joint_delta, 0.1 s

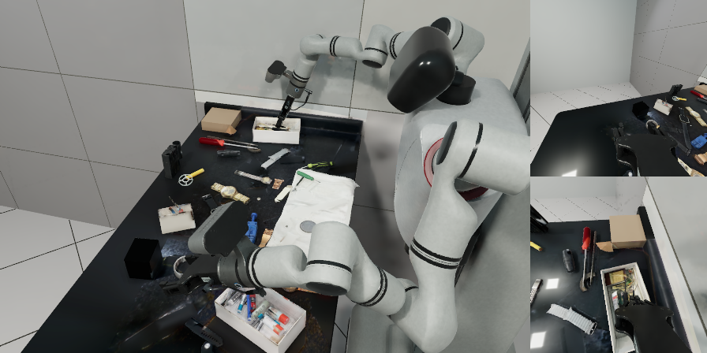R joints 38 78 -86 -27 -120 -63 156, 452 -510 39, 35 -3 -94, -7 -100 0, 6. L joints -10 -112 45 115 128 89 -150, 432 332 216, 80 -21 -56, -26 -97 0, 63. Camera 154 758 804, 21 -76 -61, -97 -26 -1

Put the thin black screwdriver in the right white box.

R500504500502500506499494
